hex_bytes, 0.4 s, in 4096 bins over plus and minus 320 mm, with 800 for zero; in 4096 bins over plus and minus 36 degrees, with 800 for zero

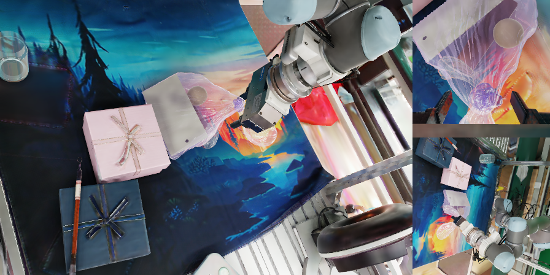R 357 643 415, -20 98 5, 27 0 96, 74. Camera 761, 35 83 43, 92 -39 0

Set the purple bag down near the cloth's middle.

8438016C5800800800539
